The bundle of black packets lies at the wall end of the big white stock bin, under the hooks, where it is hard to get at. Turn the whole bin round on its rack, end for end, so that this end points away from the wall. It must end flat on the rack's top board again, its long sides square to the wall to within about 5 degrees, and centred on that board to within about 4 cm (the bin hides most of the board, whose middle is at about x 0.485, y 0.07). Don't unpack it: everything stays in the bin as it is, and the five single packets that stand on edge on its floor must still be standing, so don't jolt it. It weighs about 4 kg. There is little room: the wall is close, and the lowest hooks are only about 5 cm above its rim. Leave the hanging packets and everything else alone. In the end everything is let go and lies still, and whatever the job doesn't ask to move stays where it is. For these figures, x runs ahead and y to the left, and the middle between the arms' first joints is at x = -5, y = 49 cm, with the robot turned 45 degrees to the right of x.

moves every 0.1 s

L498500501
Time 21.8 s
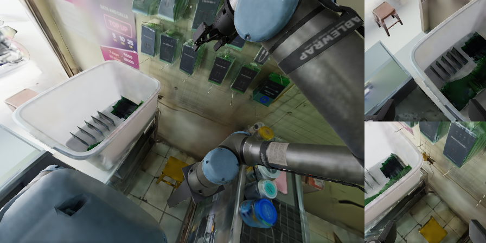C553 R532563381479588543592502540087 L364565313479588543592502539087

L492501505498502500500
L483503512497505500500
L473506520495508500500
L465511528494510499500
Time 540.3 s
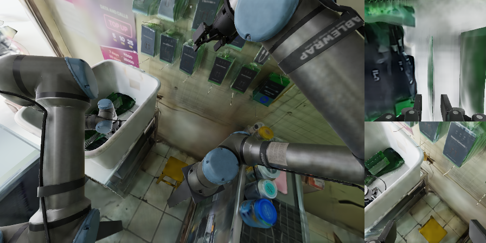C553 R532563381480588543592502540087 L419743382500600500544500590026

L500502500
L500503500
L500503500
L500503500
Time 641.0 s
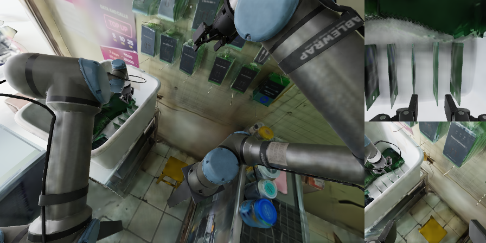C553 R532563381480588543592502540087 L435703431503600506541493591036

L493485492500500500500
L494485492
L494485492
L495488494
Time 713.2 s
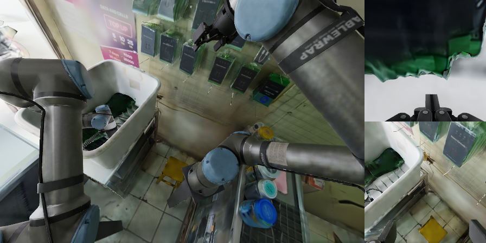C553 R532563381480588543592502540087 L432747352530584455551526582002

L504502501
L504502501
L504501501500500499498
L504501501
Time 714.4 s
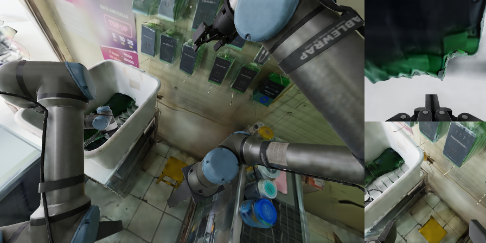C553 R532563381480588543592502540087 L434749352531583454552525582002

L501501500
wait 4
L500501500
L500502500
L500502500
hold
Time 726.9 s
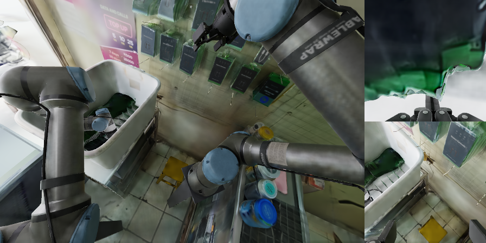C553 R532563381480588543592502540087 L430755353532583454552525582002

L497500501
L497500501
L497500500
hold
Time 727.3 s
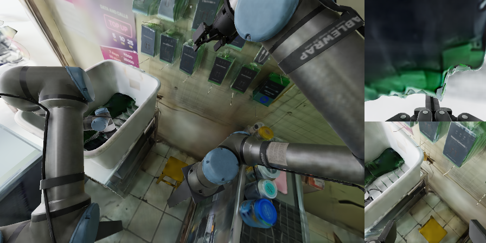C553 R532563381480588543592502540087 L429755353532583454552525582002

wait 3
L502500499
L505499498
L507496498
L508493498
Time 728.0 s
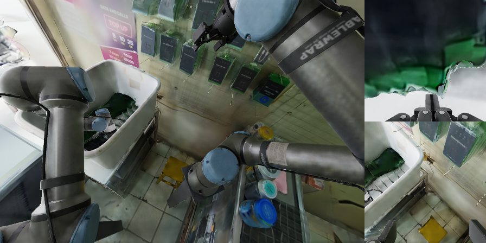C553 R532563381480588543592502540087 L430755352532583454552525582002

L506487500
L504484501
L503486502
L501487503
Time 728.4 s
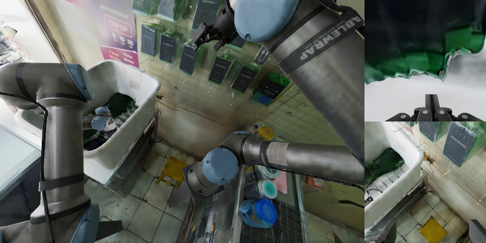C553 R532563381480588543592502540087 L431751352532583454552525582002

L500486504
L499482505
L500485505
L499485505501500500498
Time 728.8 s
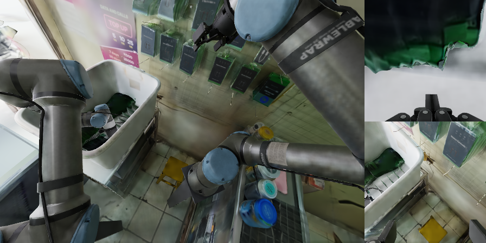C553 R532563381480588543592502540087 L431746353532583454552525582002

L498485505502499500498
L498483505502499501498
L498485505
L498485506502500501498
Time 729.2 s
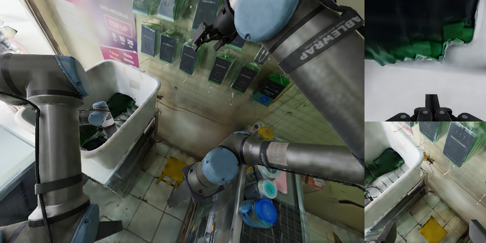C553 R532563381480588543592502540087 L430741355531584456551524582002

L498484505502500501498
L497483506503500502498
L497483506
L497483507502500502498
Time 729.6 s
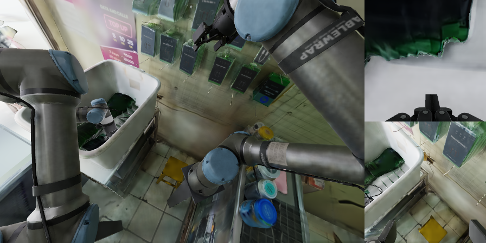C553 R532563381480588543592502540087 L429735356530586458551523583002

L498483506
L498483506502500501498
L499488504
L499488504502500501498
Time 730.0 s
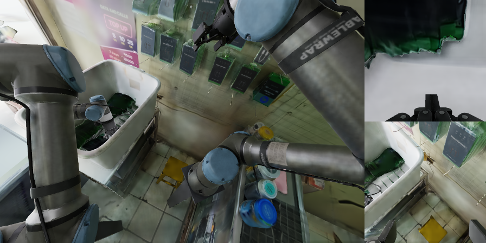C553 R532563381480588543592502540087 L428731358529587459550522583002

L498487505502499501498
L497483507502499502498
L497483507502499502498
L497483507502500502498
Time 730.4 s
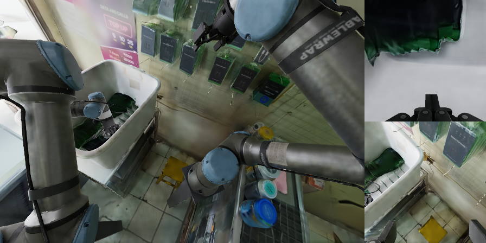C553 R532563381480588543592502540087 L427726360527588461549522584002

L498483506
L498483506502500501498
L499487504
L498487505502500501498
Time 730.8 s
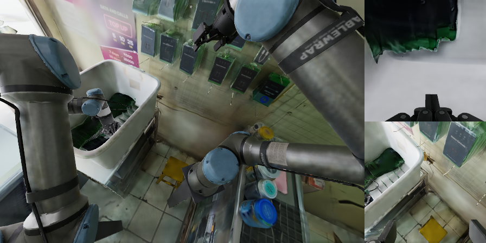C553 R532563381480588543592502540087 L426721362526589463549521585002

L498487505502500501498
L497483506
L498483506502500501498
L497483507502499502498
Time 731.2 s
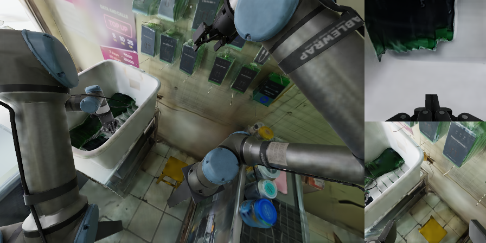C553 R532563381480588543592502540087 L425716364525590465549520585002

L497483507503499502498
L497483506
L499488505
L498488505501500501540
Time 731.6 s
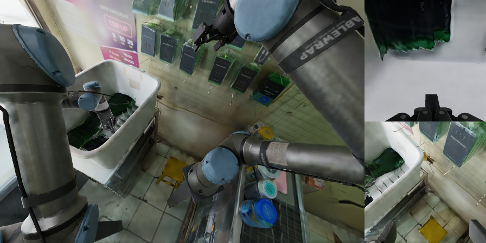C553 R532563381480588543592502540087 L424711365524591467548519586003

L497486506502500502540
L497482507503500502540
L498483506502500501540
L499484506502500501540
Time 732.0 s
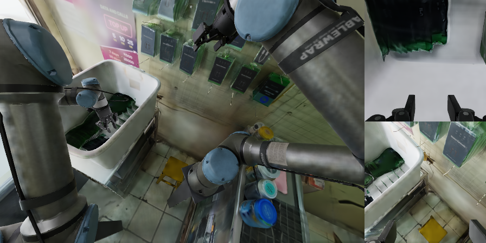C553 R532563381480588543592502540087 L423706367523592469547518586050

L498483506502500501540
L497483507502500502531
L499488505501500501518
L499488505501500501505
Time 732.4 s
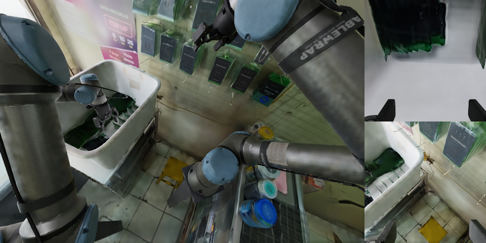C553 R532563381480588543592502540087 L422701369521593470547517587087

L499486506502500501500
L498482507503499501500
L498482507503499502500
L498483507
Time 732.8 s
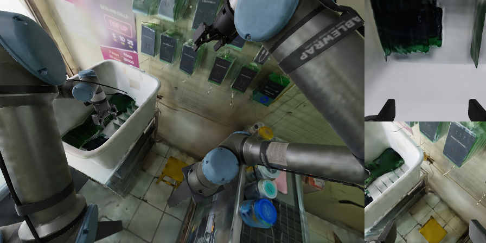C553 R532563381480588543592502540087 L421696371520594473546515588087

L497483506502500502500
L498483507
L499487505
L499488505501500501500
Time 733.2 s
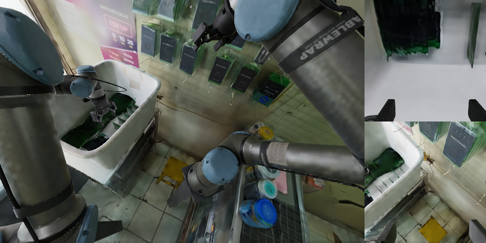C553 R532563381480588543592502540087 L420692373519595474546515588087

L499486505502500501500
L498482507503500501500
L498482507503500501500
L498483507
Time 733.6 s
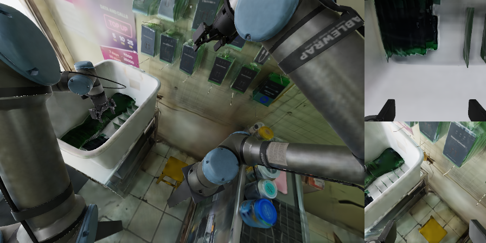C553 R532563381480588543592502540087 L419686375517596477545513588087

L497483507502499502500
L497483507
L498487505
L499487505502500501500
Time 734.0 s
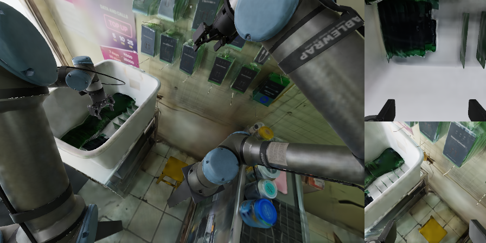C553 R532563381480588543592502540087 L418682377516596478544513589087

L499486505
L498482507503500502500
L498483506
L498482507502500502500
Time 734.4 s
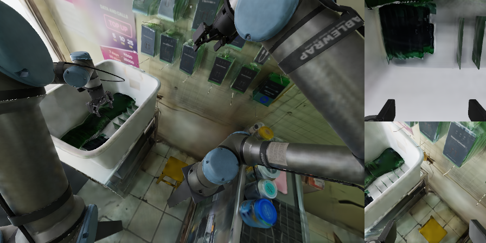C553 R532563381480588543592502540087 L417677379514597480544512589087

L498482507502500501500
L498482507503500501500
L499487505
L498487505502500501500
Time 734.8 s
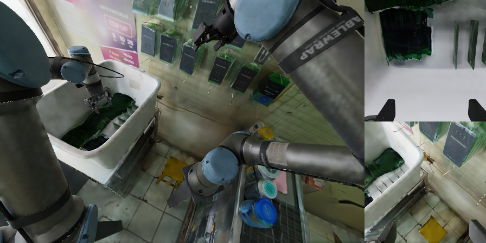C553 R532563381480588543592502540087 L416672380513598482544510589087

L498486505
L497482506502499502500
L498482506
L498482506502499502500
